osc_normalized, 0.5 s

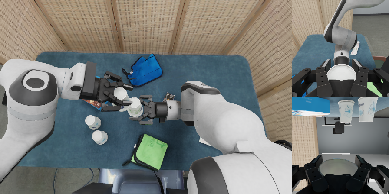R 453 61 173, -7 100 0, -100 -7 -1, 69. L 450 64 363, 8 -88 -48, -100 -8 -1, 46. Camera 251 -3 873, 36 1 -93, 8 -100 2

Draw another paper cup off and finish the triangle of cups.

[0.000, 0.000, 0.000, 0.000, 0.000, 0.000, -0.61, -0.170, 0.346, -0.002, 0.004, -0.003, 0.008, -0.08]
